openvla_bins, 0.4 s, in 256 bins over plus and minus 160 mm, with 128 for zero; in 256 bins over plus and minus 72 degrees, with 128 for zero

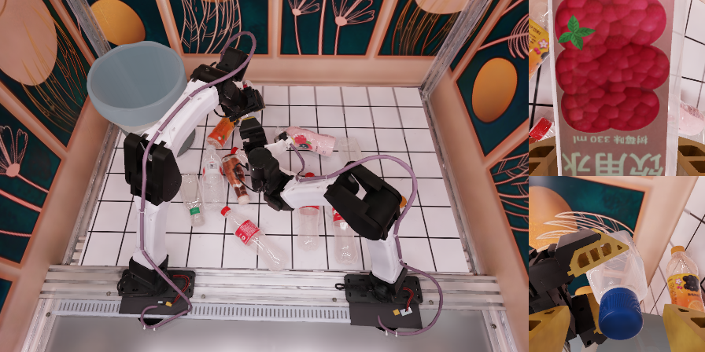R -33 -138 894, -15 -85 50, 20 47 86, 66. L -43 -192 935, 32 9 94, 90 -33 -27, 51. Camera 903, -1 -48 -87

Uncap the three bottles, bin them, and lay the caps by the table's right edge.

128 128 128 128 128 128 172 128 128 128 128 128 128 123
